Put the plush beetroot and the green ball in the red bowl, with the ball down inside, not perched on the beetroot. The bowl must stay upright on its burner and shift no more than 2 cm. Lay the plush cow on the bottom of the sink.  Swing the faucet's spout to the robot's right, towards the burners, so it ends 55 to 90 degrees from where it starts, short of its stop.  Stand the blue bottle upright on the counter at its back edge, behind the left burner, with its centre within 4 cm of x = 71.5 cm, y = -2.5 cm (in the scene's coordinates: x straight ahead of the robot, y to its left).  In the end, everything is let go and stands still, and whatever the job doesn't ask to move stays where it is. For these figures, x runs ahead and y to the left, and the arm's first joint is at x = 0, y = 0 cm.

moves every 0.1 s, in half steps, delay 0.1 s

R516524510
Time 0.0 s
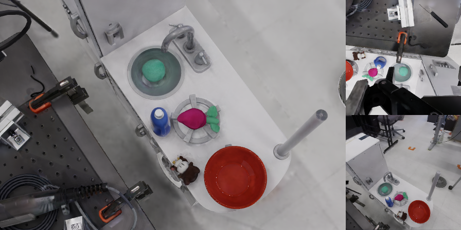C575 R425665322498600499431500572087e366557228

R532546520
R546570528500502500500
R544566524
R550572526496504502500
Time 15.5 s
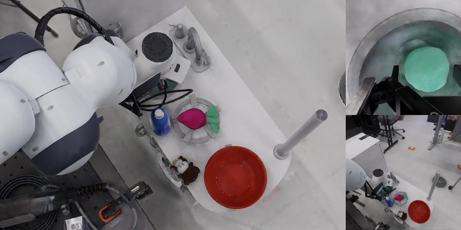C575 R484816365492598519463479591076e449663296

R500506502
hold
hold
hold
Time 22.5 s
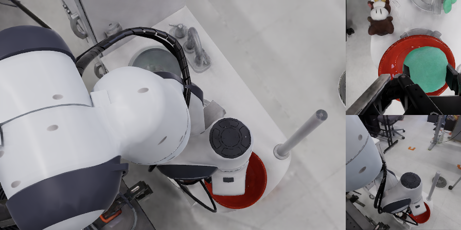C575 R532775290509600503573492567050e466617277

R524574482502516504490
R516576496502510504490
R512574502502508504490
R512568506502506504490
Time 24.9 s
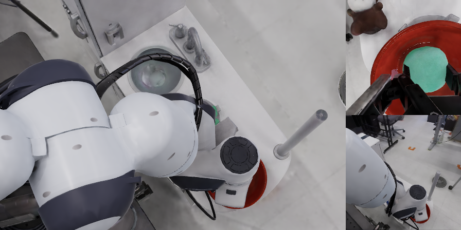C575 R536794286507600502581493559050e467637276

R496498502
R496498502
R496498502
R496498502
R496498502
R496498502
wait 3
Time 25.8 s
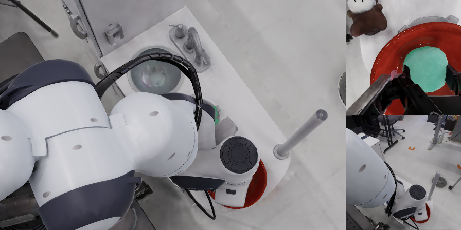C575 R535794287507600502581493559050e467637276

hold
R498498498500500500523
R498498498500500500523
R498496498500500500523
R500496500500500500517
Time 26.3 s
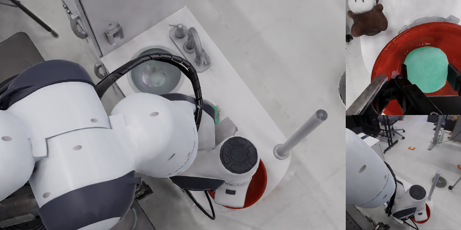C575 R535794287507600502581493559065e468637276

R502496500500500500507
R502496500
R502496500
hold
hold
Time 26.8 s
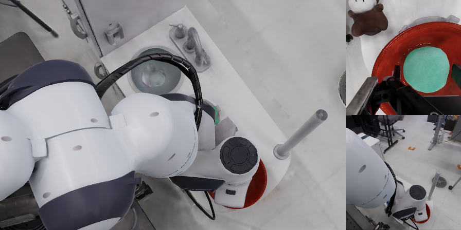C575 R535793287507600502581493559073e468636276

hold
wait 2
R490460510500494500500
R480420522500490500500
R466412544498478502500
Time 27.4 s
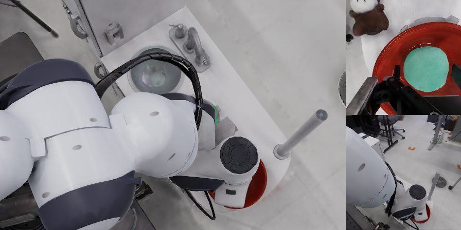C575 R535791287507600503580493560073e467633277

R456420562496466502500
R454444558496468502500
R448472562494464502500
R446490564494460502500
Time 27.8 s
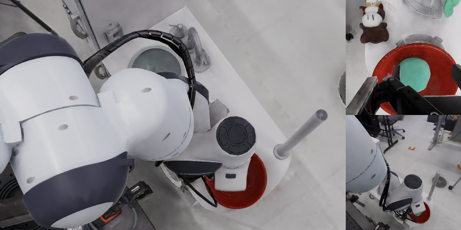C575 R529781297505600504570494572073e465623280

R458498552494464502500
R460504558494464502500
R462506564494460502500
R468506556494466500500
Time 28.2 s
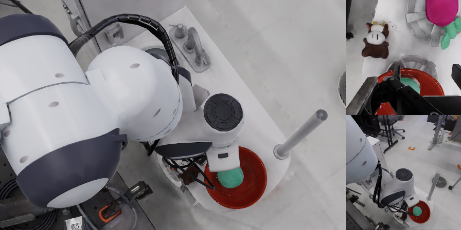C575 R522781307503600503555496584073e463621285

R468510560494464500500
R468514558494464502500
R472516556494466502500
R484516540496476500500
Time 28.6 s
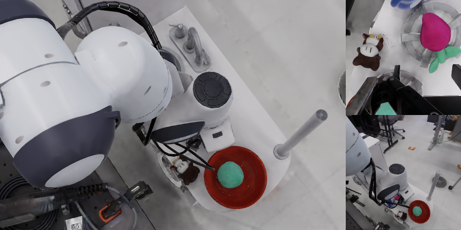C575 R517781315501600502541498591073e461621289

R492524532496480498500
R498530524496482498500
R500536522496484498500
R502540522498486498500
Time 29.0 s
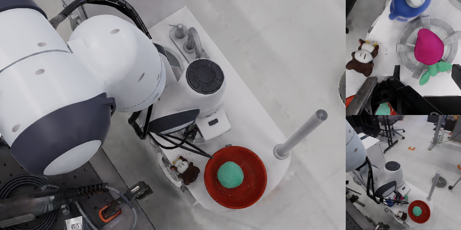C575 R513782320500600501531499595073e459621292

R506540522498488498500
R508540520498490498500
R510538520498490498500
R510538520498490498500
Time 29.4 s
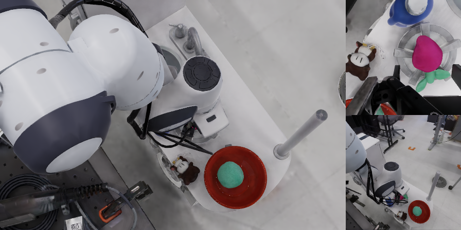C575 R511784322499600501526499597073e459624293

R510536520498490498500
R512532518498494496500
R514528514498496496500
R514526510
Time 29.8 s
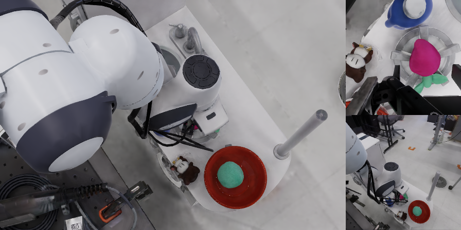C575 R510786324498600501523499597073e459625293

R514524508
R514524508
R514522508
R514520506
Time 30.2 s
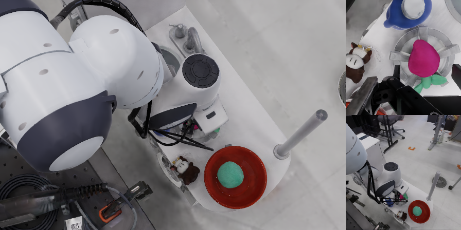C575 R510787324499600501522499597073e459626293

R512516504
R512508502
R508502500
R504496500
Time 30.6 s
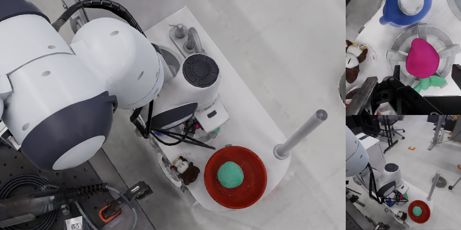C575 R512789325500600501521499598073e458629294

R500494498
R498494498
R496496498
R496496498
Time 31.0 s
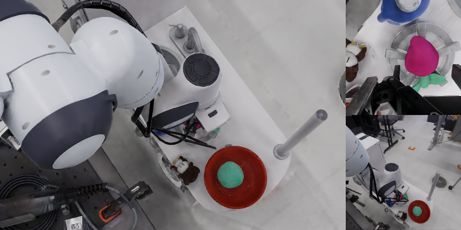C575 R513789325500600500522500598073e458630294

R496496498
R496496498
R496496498
R496496498
R496496498
R496514500
R496528500
R496538502
R498546504
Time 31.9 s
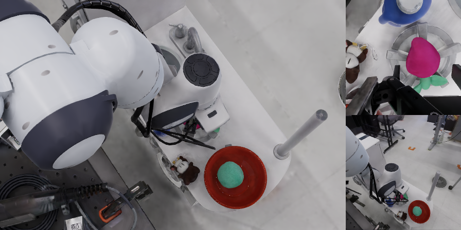C575 R512790324500600500522500598073e458630294

R502548506
R508544508
R510542510
R512538510
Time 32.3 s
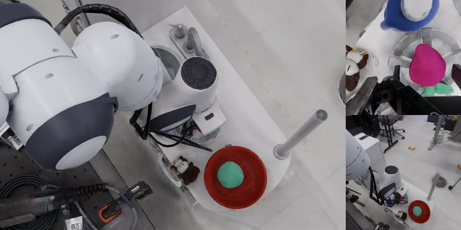C575 R510795324499600499522501598073e458634294

R512538510
R510536510
R510530510
R510524508
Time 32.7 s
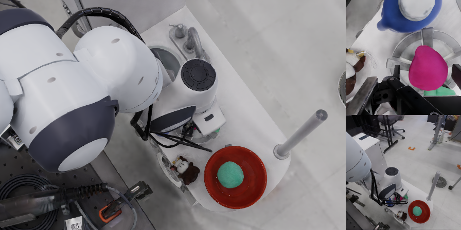C575 R510798324499600499522501598073e458637294

R510520508
R508516508
R508516508
R508516506
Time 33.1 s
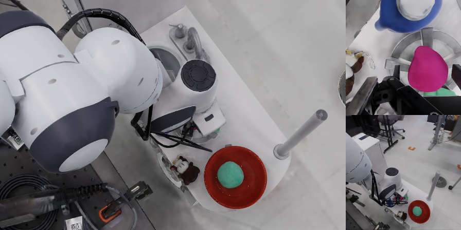C575 R511798325499600500522501598073e458638294

R506514506
R504512504
R502506502
hold
